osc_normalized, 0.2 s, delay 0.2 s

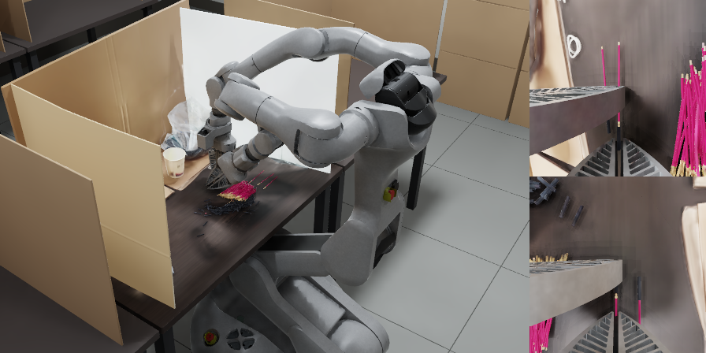R 591 -54 17, 0 10 -100, 100 0 0, 0. L 583 -3 21, 68 9 -73, -73 7 -68, 3. Camera -581 1275 1230, 49 -67 -56, -81 -59 0

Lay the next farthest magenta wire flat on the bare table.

[0.000, 0.000, 0.000, 0.000, 0.000, 0.000, 1.00, -0.001, 0.000, 0.003, 0.000, 0.000, 0.000, 0.99]
